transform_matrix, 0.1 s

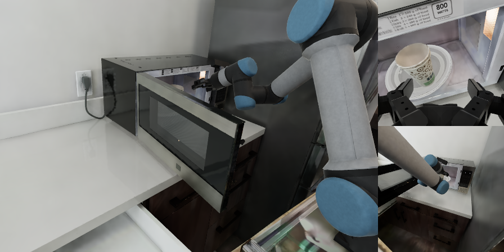R 801 -42 207, 84 8 -54, -2 -98 -19, 85. Camera -23 664 504, 71 -57 -42, -59 -80 10
matrix: 0.543 -0.023 0.840 0.801 -0.173 -0.981 0.085 -0.042 0.822 -0.191 -0.537 0.207; gripper: 0.085

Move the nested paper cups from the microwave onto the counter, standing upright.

matrix: 0.452 0.065 0.890 0.817 -0.090 -0.989 0.118 -0.029 0.887 -0.133 -0.441 0.175
